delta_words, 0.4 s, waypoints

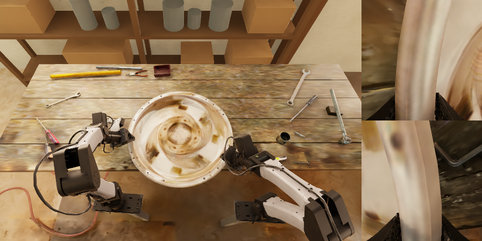R 209 877 320, -34 87 35, 73 48 -48, 32. L -247 878 417, 51 81 31, 83 -55 9, 32. Camera 930, 0 86 51, 100 0 0

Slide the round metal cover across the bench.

R left 2 down 4 away 10 tipaway 4 ccw 4 tipright 1 open 19 L left 2 down 8 near 17 tipnear 4 tipleft 1 open 20
